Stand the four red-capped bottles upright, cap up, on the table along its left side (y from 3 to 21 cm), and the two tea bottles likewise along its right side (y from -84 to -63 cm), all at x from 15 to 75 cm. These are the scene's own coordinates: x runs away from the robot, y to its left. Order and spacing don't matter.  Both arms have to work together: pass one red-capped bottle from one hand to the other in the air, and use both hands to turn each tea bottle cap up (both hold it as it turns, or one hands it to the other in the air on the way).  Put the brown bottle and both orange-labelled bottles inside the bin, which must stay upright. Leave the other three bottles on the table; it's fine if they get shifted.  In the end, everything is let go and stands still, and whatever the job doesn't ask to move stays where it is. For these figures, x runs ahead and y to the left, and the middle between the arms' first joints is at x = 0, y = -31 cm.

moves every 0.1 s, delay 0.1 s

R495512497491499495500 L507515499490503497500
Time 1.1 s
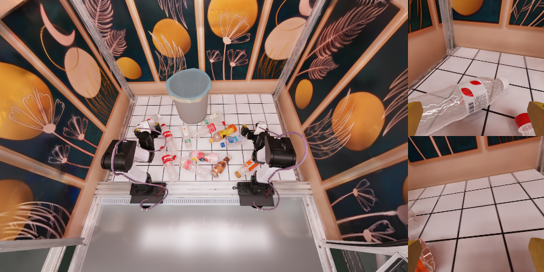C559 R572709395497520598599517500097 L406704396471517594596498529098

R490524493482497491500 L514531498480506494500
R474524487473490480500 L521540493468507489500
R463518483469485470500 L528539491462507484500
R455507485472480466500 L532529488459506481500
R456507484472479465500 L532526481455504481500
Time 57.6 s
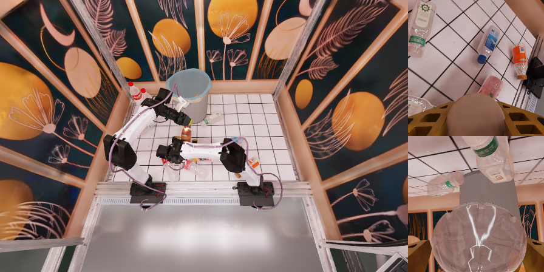C559 R472696365514551585402495520079 L478675380574567508550453427034

R507485460496508503500 L501489515506496501500
R507483445496512506500 L501477533515491503500
R525494453494524517500 L497459554525482505500
R546504468491536527500 L491447571531475506500
R555518481490541528500 L487442563528474506500
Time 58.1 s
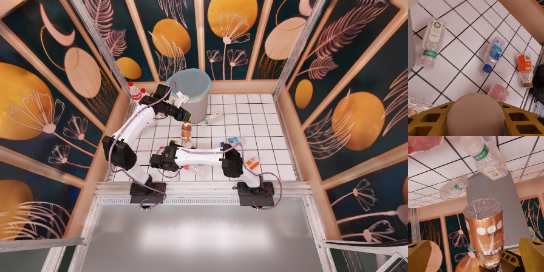C559 R472689350516557581407481532079 L478668387572566521556463426034

R551520486492542530500 L485439551523475506500
R543517485494541532500 L483440537517478505500
R538519484495540532500 L480443527513481504500
R538518486495541530500 L476450519507482504500
R537516488496541530500 L474456516503483505500
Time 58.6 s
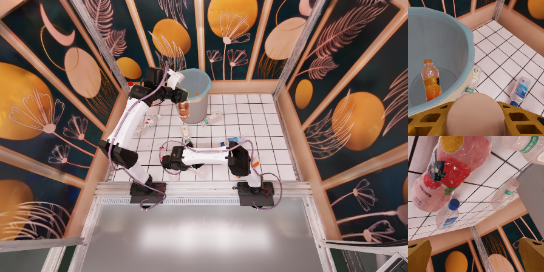C559 R491697344531571564442461572079 L474639400563555555572486432034

R536514490497542528500 L477446543513479500500
R536512490497542527500 L480436570523474495500
R535510492497542525500 L482449589527470492500
R535509493497542523500 L483462597529469489500
R535506494497542521500 L485483596526471488500
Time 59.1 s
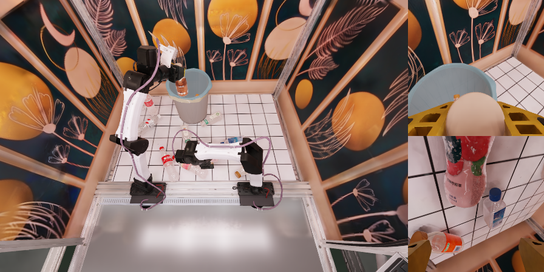C559 R508701341538582544495455589079 L472615416553536577583497444034

R536504495497542520500 L487487596527472486500
R535502496497542518500 L490490577522478488500
R535501497497543517500 L491493558517483491500
R532502497498543517500 L490491530510489494500
R531503496498542516500 L489486510507492496500
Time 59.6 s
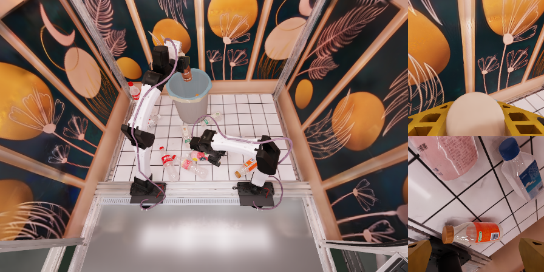C559 R524701341538590521550461577079 L473619441539519590592499460034

R529504495499542516500 L493495506503496498500
R527504496500542516500 L498506507500498500500
R525505497500542516500 L498505507
R524506498500542515500 L497505507
R523507498501541515500 L497505507500497500500
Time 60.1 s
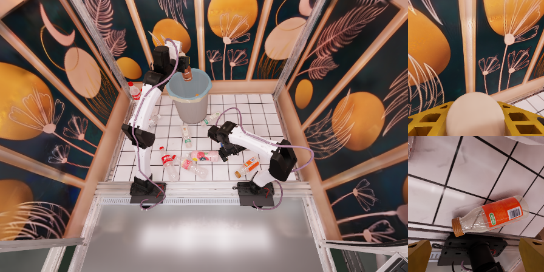C559 R539701340529596502589473538079 L473619442539519590592499460034

R522507498501541515500 L496504508501497500500
R521507498501540514500 L496504508501497500500
R520506500501540514500 L496503508501497500500
R520507501501539514500 L496502507501497500500
R521507501502539514500 L496501507501497500500
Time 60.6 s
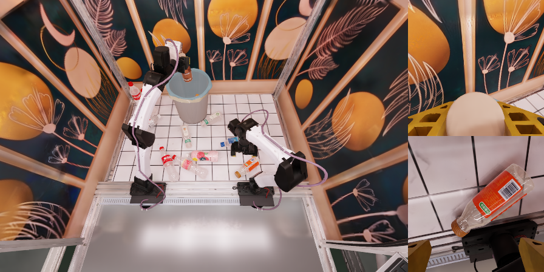C559 R552703339513599491598486484079 L473620442539519590592498460034

R521507501502539514500 L497501507501497500500
R520507502503538513500 L497501506501497500500
R519507504503539514500 L497500505
R519507506503540515500 L498496503
R519507505502529509500 L498494501
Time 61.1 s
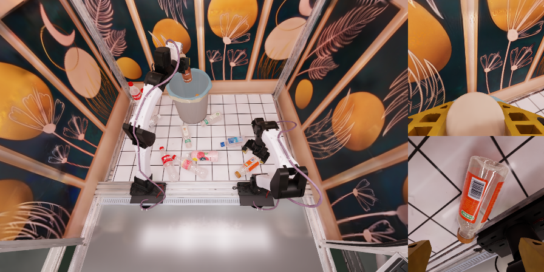C559 R564704337495599489575497434079 L473622443537520590592499462034

R518507503500517503500 L499495501
R509506503500506501500 L499494500
R504505503 L500494499
R501505503 L500495498
R500505504 L500497498
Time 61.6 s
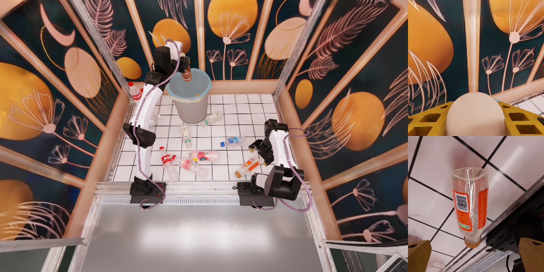C559 R570705337489599491558499419079 L472621444537519591593499463034

R500505504 L500499498
R500505504 L500499498
R500505503
R499503503
R499501502
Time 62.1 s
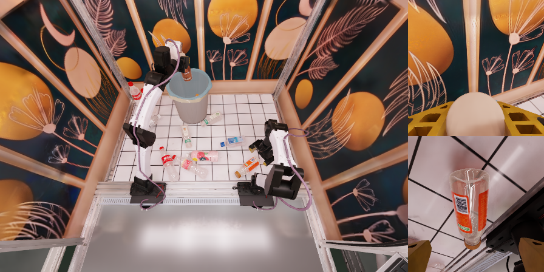C559 R570706337489599490558499419079 L472621444537518591593499463034

R499500502
hold
hold
hold
L500498498
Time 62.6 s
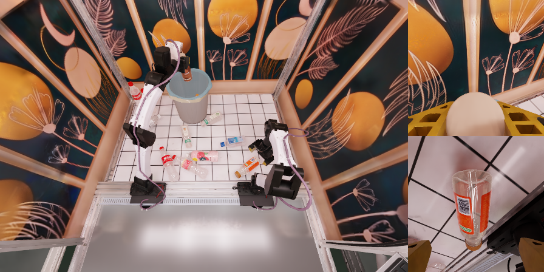C559 R570706338488599491559500419079 L472621444537519591593499463034

L500496498
L500496497
L500496498
R501507505502500498500 L498511503497499501500
R501513510503500497500 L496526508493498502500
R499532515506501498500 L497544510488498504500
R497545519507502498500 L497557512484498505500
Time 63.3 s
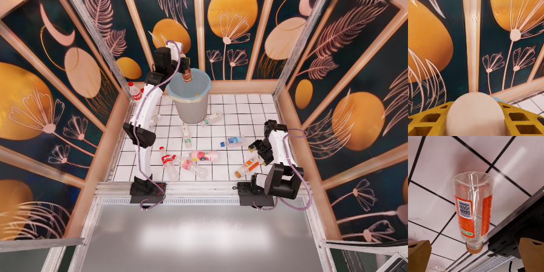C559 R570709339488599492559501419079 L472624445536521591593499463034

R495551515507502499500 L498560510483498506500
R494548515507502499500 L498561509482498506500
R495539512507502499500 L499573511479498507500
R495532509505501500500 L500584512477498508500
R496520504502501500500 L500590512475498508500
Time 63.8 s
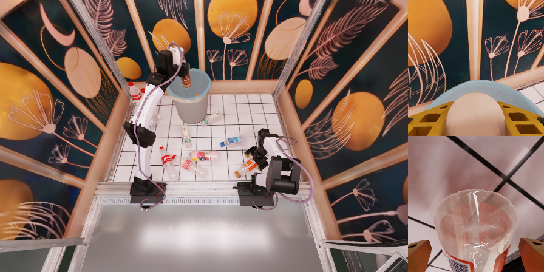C559 R568728338489599492559500419079 L472633445535532588593499464034

R496512500500501500500 L499591510475498508500
R498503502500500499495 L498585507476498508500
R500499503501500499495 L497580505478498507500
R500499500500501499490 L497578503478498507500
R500500497499501500490 L497579502478498507500
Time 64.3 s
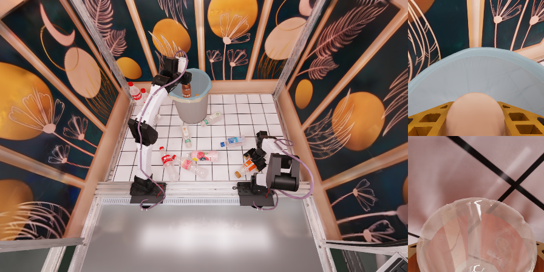C559 R568732338488599492559500419074 L472653447532549581593499464034

R500500497499501500490 L497577501479498507500
R500500497499501500490 L496574500479498507500
R499500497499501500490 L496566499481498507500
R499500497499501500490 L496560500483498506500
R499500497499501500490 L497547500486498505500
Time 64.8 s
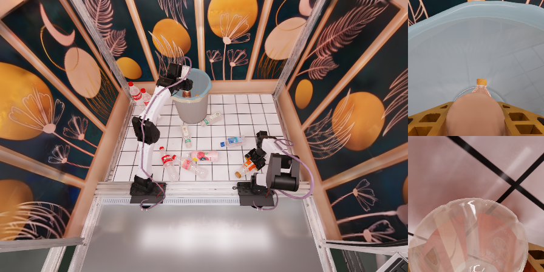C559 R568732338488599492559500419057 L472669447528563573593499465034

R499500497499501500490 L497535501490498503500
R499500498499501500490 L497522501494498502500
R499500498499501500495 L497516501496498501500
R499500498499501500495 L500522498494500502525
R500500498499501500495 L502528495492501503525
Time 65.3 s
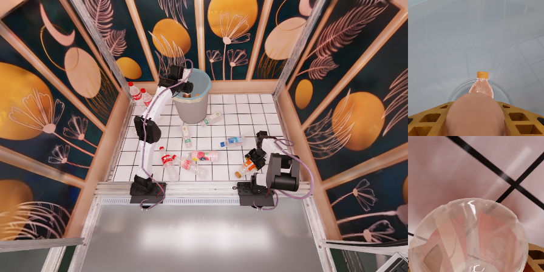C559 R568732338488599492558500419056 L472673447527566570594499465043

R500500498499500500505 L502528495492501503515
R500500498 L502528495492501503500
R500500498 L502526496492501502500
R500500498 L502525496492501502500
L501525496492501502500
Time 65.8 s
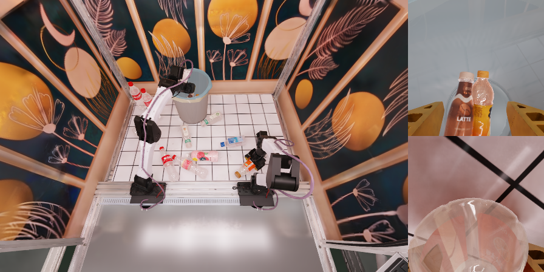C559 R568732338488599492558500418056 L472674447527567569594499465058

R500500498 L501523497493501502500
L501518498495501502500
L501509499
hold
L500497500
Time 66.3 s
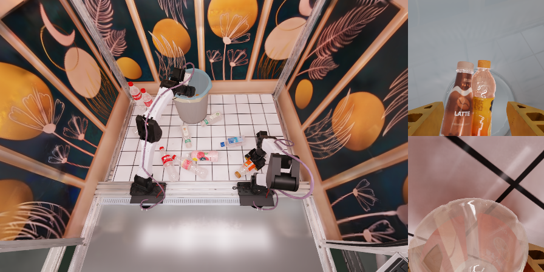C559 R568732338488599492558500418056 L471681446525572565594499465058

L501496500
L501496500
L501496500
L500496501
L501496500
L501496500
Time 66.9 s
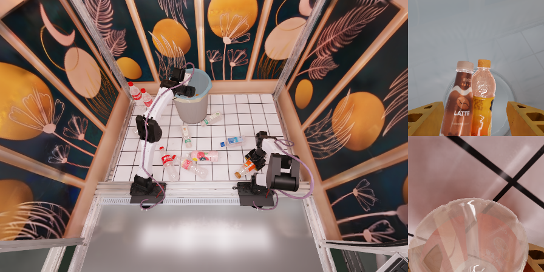C559 R567732337488599491558499418056 L471681446525572564593500464058

L501496500
L500497501
L500497501
L500497501
L501497500
L501497500
L500497501
L499497501
L500497501
R502489499500499499500 L501456501512499495500
R504478497499497498500 L501415502524499491500
R503456494497500500500 L502401506530499489500
R503437494497502500500 L503396506533499488500
R489433513503509506500 L503399495533498487500
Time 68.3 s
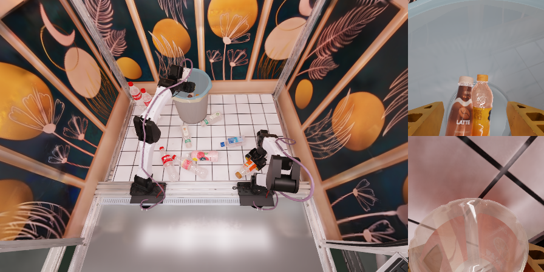C559 R568725337488599489559498419056 L472667448529561574593499464058

R474438529506515512500 L502410485530498488500
R457450549510521520500 L507430462525493484500
R445459565513525526500 L513438443523488479500
R444466570511523527500 L515449428522485472500
R447467576511520525500 L513449426523483467500
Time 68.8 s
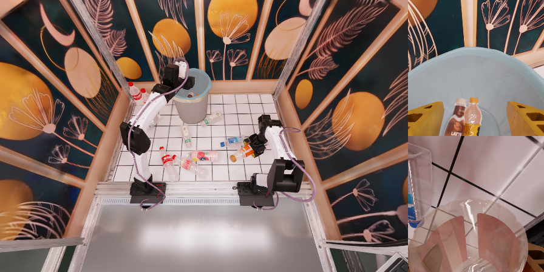C559 R556705353470595503541516410056 L478648432533535587594494467058

R452467581509515522500 L506457426523483461506
R455468581508512520500 L500466426522483457506
R454468579506511520500 L500480425520484449505
R453467576504510521500 L500487426518484443500
R445459571503511528500 L508506435512485441500
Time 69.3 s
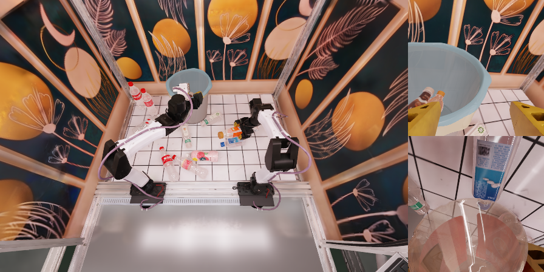C559 R541697380452587510524524406056 L487647399532506595589462473065

R437452567502511536500 L514523443507486441500
R431446554499508543500 L511521458503490454500
R427440545497504548500 L509520472501493468500
R448458528498502535500 L504517488499497487500
R470477513499501520500 L504520497497500502500
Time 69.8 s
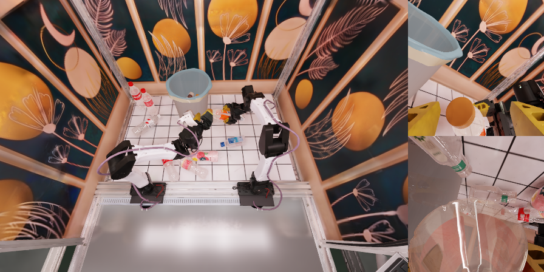C559 R523686397426566513505525403056 L497656381527491596568431474065

R486485507502501511500 L501521501497500506500
R492489507503500507500 L501521501496500506500
R492489506504499506500 L500520500496500506500
R492487506505499506500 L500519500497500505500
R493488506505499506500 L500518500497500505500
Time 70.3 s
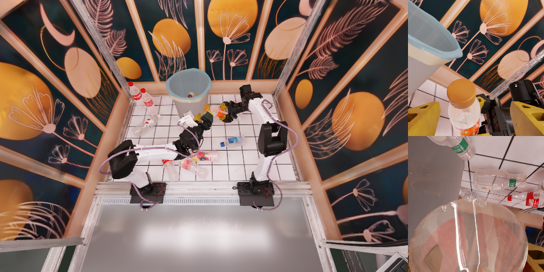C559 R519685398421560513501522403056 L497656381527491596567430475065

R493488506505499506500 L500518500497500505500
R494489506504499505500 L500517500497500504500
R495492504503499503500 L500513500498500504500
R497494503503500502500 L500508500
R498496502 L500502500
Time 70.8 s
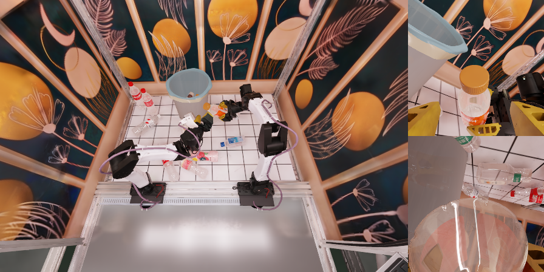C559 R518683400418556514501525403056 L497660381527494596570432476065

R499497502
hold
hold
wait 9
L505495507500501501500
L509491514501502503500
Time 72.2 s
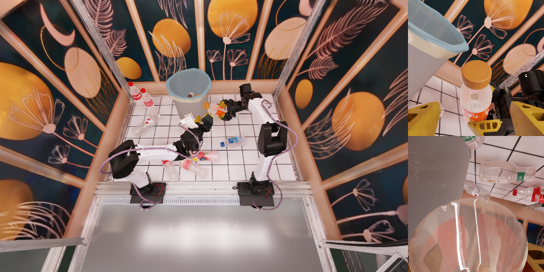C559 R517682400418555515500526404056 L497661381527494596570433476065

L516490529501503505500
L519488542501502506500
L517486543501501502500
L514486538501502499500
L509486525502501498500
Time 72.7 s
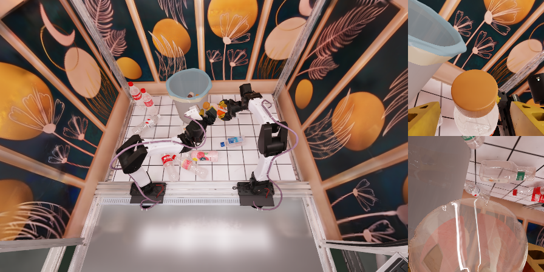C559 R517682400418555515500527404056 L503661393528497596574437476065

L504485517502500496500
L499489506502499496495
L496492501502498496495
L496492500502498496490
L496492500502498496490
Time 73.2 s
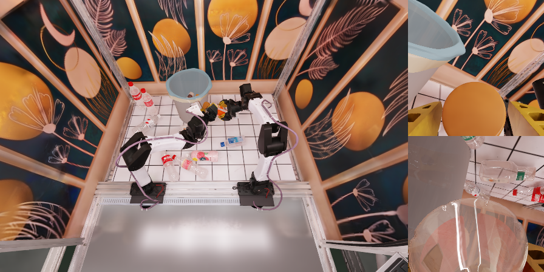C559 R517682400418555515500527404056 L504661398529497596574437476059

L496492500502498496490
L496492500502498496490
L496492501502498496490
L497492500502498496490
L497493500502498496490
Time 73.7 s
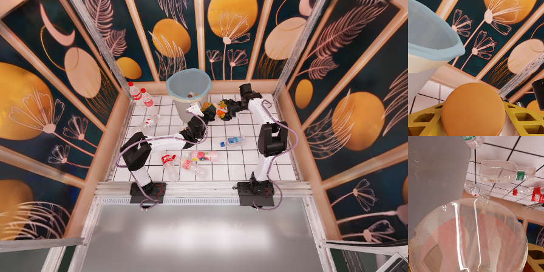C559 R517682400418555515500527404056 L504661398529497596573437476041

L497494500501499496490
R500502500 L497495501501498497490
R500503500 L497495501501499498490
R500503500 L498495500501499499495
R500503500 L498496500501499499495
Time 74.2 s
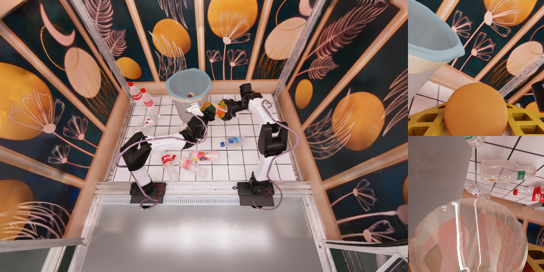C559 R517681400418555515500527404056 L504660398528496596572435476038

R500503500 L498496500501499499495
R501503500 L498496500501499499505
R500502500 L498496500
R501503500 L498496500
R501502500 L498496500
R501502500 L498496500
R501502500 L498496500
R500502500 L498496500
R501502500 L498496500
R501502500 L499497500
R501502500 L499497500
L499497500
L499497500
R501502500499500500526 L499497500
R501502500499500500526 L499497500
R500501500499500500516
